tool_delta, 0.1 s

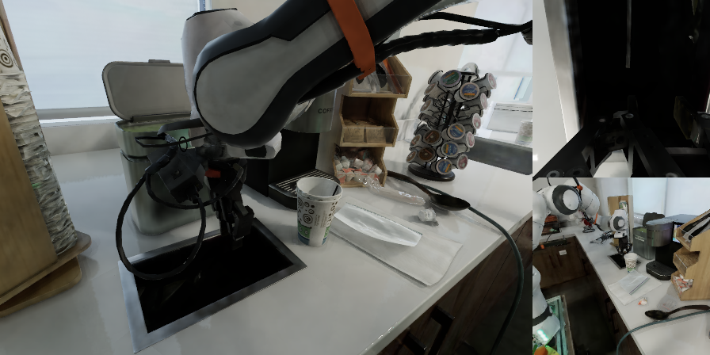R -51 295 385, 6 100 5, -54 -1 84, 40. Camera 340, 2 41 91, 100 -5 0

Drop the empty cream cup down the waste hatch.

R464487425501500499499
